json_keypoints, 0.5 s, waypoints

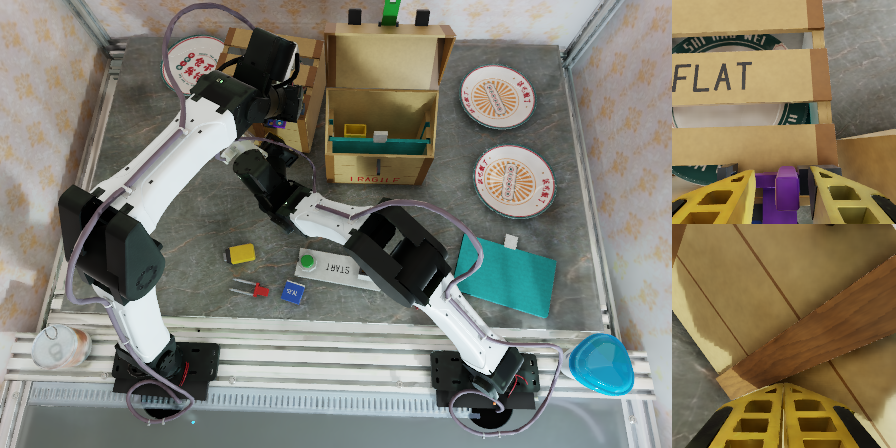R 457 136 67, 92 18 -34, 38 -64 67, 0. L 483 95 179, 61 -8 -79, -16 -99 -2, 32. Camera 10 -29 844, 32 2 -95, 3 -100 -1
{"right": {"points": [346.7, 113.7, 108.0, 453.5, 142.1, 60.1, 461.1, 129.3, 73.5]}, "left": {"points": [410.1, 104.9, 273.8, 479.2, 69.1, 178.8, 487.5, 120.5, 179.6]}}

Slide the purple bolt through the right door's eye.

{"right": {"points": [348.7, 112.9, 105.4, 455.6, 141.0, 57.6, 463.1, 128.2, 71.0]}, "left": {"points": [410.5, 106.3, 274.6, 479.9, 68.9, 180.4, 488.0, 120.5, 180.4]}}
